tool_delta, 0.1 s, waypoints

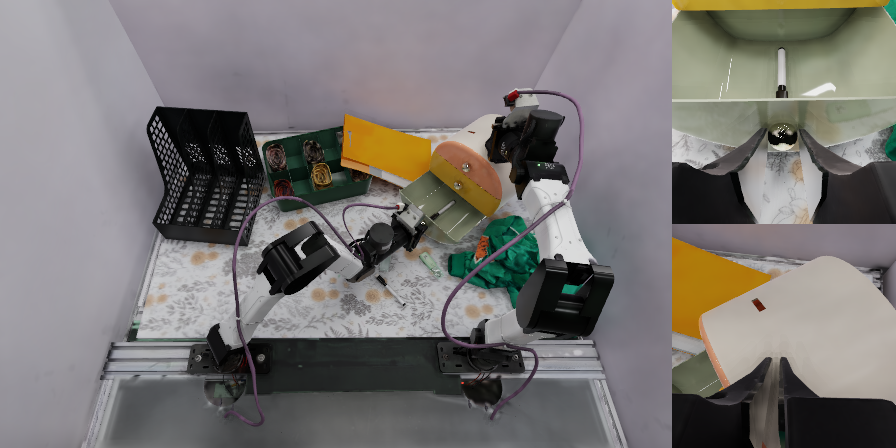R 364 680 639, -9 39 92, 99 -2 10, 7. L 219 889 533, 78 5 63, 63 -1 -78, 25. Camera 955, -2 86 52, 100 2 0

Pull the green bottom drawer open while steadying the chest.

R476499504501490502499 L500500490503498500488
